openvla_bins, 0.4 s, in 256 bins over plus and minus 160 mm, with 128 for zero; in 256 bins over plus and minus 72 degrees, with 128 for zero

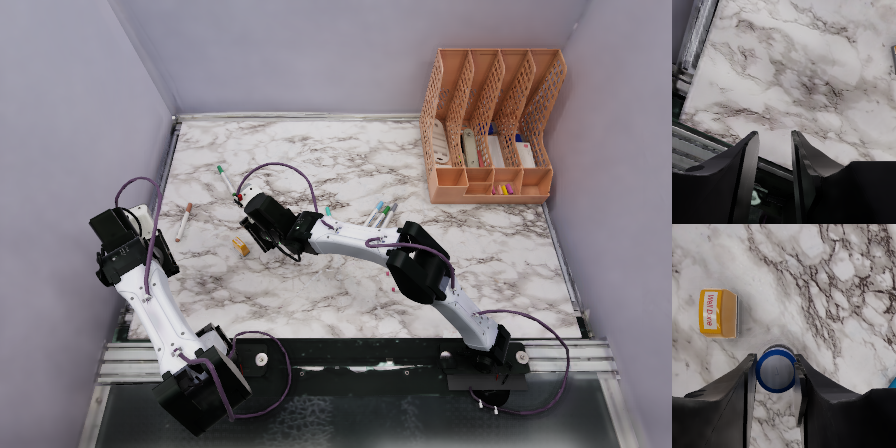R -190 25 1000, -57 -11 81, 65 -67 36, 27. L -383 105 862, -23 3 97, 89 -40 22, 25. Camera 959, 0 -48 -88

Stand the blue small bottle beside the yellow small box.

128 128 128 128 128 128 36 128 128 128 128 128 128 74
